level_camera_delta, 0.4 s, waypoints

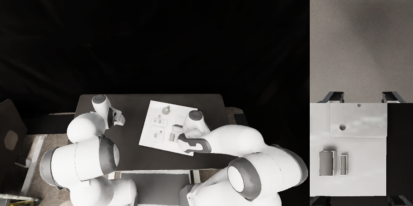R 211 1047 415, 0 100 0, 98 0 -21, 60. L -278 1020 495, 0 100 0, 98 0 -21, 39. Camera 1200, 1 84 54, 100 -1 0

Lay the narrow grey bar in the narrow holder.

R499499500500500500499 L500500500500500500501
